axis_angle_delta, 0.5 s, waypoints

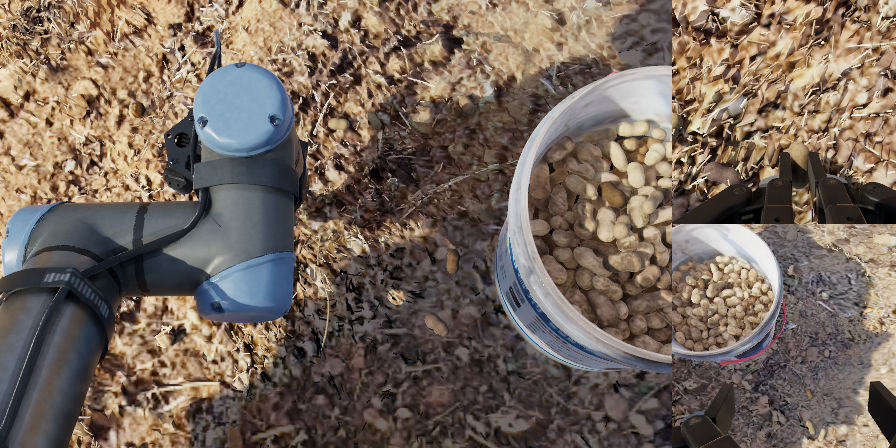R 378 -338 453, 47 -1 -88, 1 -100 2, 88. L 620 158 41, 0 0 -100, 95 -32 0, 13. Camera 369 57 953, 26 4 -97, 1 -100 -4

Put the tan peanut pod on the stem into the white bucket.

left position: 0.0 -1.7 3.2; rotation: -0.05 -0.99 -0.11 0.3; gripper: 1.3
